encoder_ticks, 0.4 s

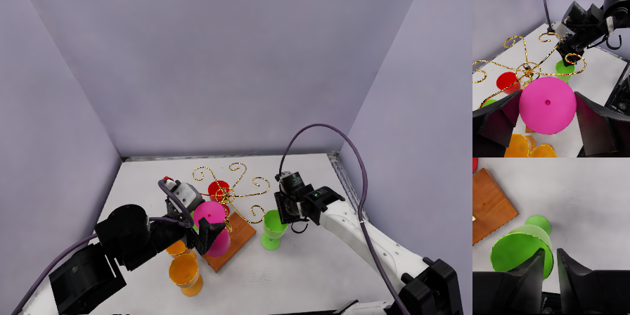R joints 24 83 69 -46 7 12, 306 -179 157, 49 9 -87, 18 -98 0, 17. L joints -50 54 67 -23 0 0, 207 53 376, 63 -76 -17, -77 -64 -1, 74. Camera -51 6 831, 69 -3 -72, -5 -100 0
2317,2996,2834,1520,2125,2188,17,1475,2662,2808,1788,2049,2051,74

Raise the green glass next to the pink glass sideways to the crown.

2315,2992,2814,1535,2124,2194,0,1442,2650,2806,1757,2049,2053,62
